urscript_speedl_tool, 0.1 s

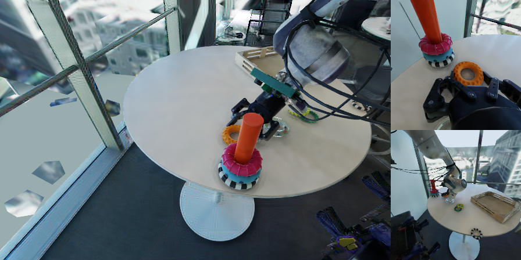R 126 424 392, -69 58 -44, -53 0 85, 84. Camera 438, 0 71 70, 100 0 0

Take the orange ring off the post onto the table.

speedl(in_tool([0.000, 0.000, 0.000, 0.00, 0.04, 0.05]), a=5)
rq_move(0)
